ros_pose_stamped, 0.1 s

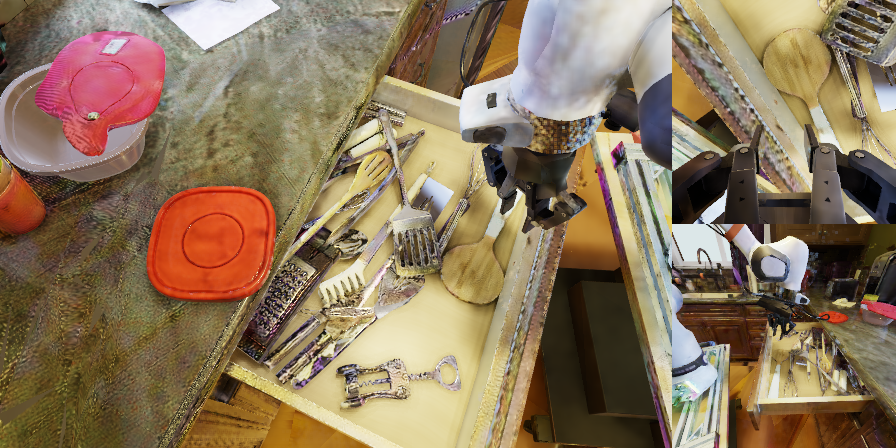R 362 1 0, -19 9 -98, 59 -79 -19, 37. Camera 593 288 514, 3 -45 -89, -100 -7 0
pose: {position: {x: 0.3618, y: 0.0007, z: -0.0002}, orientation: {x: -0.942, y: -0.318, z: 0.075, w: 0.075}}
gripper: {position: 0.0365}

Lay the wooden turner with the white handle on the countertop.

pose: {position: {x: 0.3617, y: -0.0182, z: -0.0367}, orientation: {x: -0.913, y: -0.398, z: 0.062, w: 0.066}}
gripper: {position: 0.0367}
